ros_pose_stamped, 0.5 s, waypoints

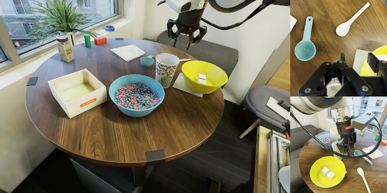R 585 -102 133, 11 -28 -95, -96 -28 -2, 49. Camera 409 500 391, 34 -66 -67, -85 -53 9
pose: {position: {x: 0.5846, y: -0.1023, z: 0.1329}, orientation: {x: 0.791, y: -0.593, z: 0.129, w: 0.082}}
gripper: {position: 0.0494}

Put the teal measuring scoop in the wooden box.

pose: {position: {x: 0.7256, y: -0.1085, z: 0.0640}, orientation: {x: 0.781, y: -0.600, z: 0.135, w: 0.106}}
gripper: {position: 0.0497}
